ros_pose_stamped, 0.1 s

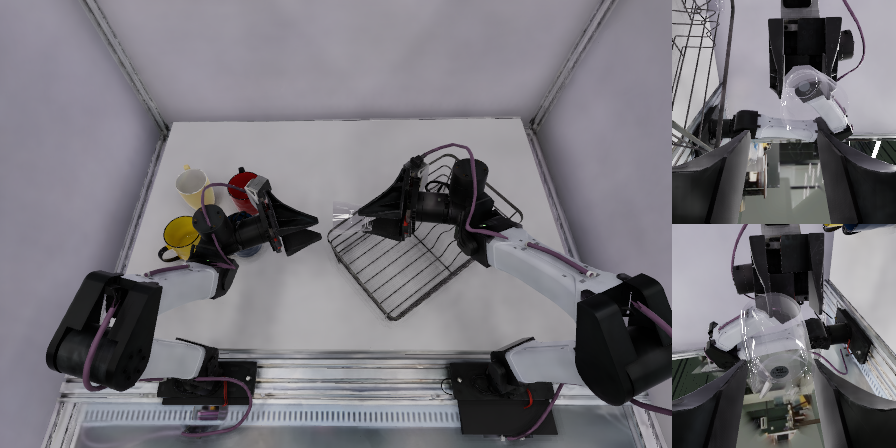R 251 -26 259, 19 97 -13, -4 -12 -99, 51. L 249 76 228, 35 -94 4, 3 5 100, 52. Camera -113 13 858, 50 3 -86, 1 -100 -3
right_pose: {position: {x: 0.2508, y: -0.0262, z: 0.2586}, orientation: {x: -0.746, y: 0.079, z: -0.059, w: 0.658}}
right_gripper: {position: 0.0514}
left_pose: {position: {x: 0.2488, y: 0.0761, z: 0.2282}, orientation: {x: 0.679, y: 0.138, z: 0.113, w: 0.712}}
left_gripper: {position: 0.0523}

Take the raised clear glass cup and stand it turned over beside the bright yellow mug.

right_gripper: {position: 0.0111}
left_pose: {position: {x: 0.2505, y: 0.0610, z: 0.2299}, orientation: {x: 0.678, y: 0.139, z: 0.116, w: 0.713}}
left_gripper: {position: 0.0526}
